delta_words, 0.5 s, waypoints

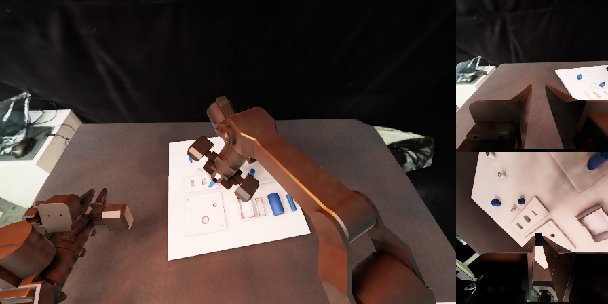R -33 462 243, -34 94 6, 77 32 -55, 9. L -306 423 186, -9 31 95, 100 6 8, 23. Camera 556, 1 81 59, 100 -1 0

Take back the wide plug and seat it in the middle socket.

R right 1 up 1 tipnear 1 close 7 L left 36 up 5 near 18 ccw 7 tipright 3 open 1
